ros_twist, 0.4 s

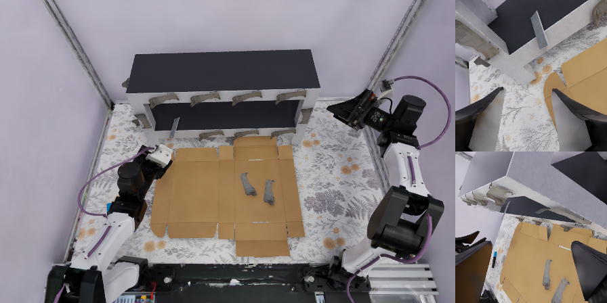R 449 -314 298, 74 66 -13, 32 -52 -79, 87. L 366 265 197, 96 -21 -19, -28 -82 -50, 51. Camera -113 9 977, 52 2 -85, 0 -100 -2

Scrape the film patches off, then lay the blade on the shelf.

right_twist: {linear: {x: 0.022, y: -0.016, z: 0.014}, angular: {x: 0.02, y: -0.04, z: 0.01}}
right_gripper: {position: 0.087}
left_twist: {linear: {x: 0.020, y: 0.013, z: -0.006}, angular: {x: 0.12, y: -0.12, z: 0.00}}
left_gripper: {position: 0.050}
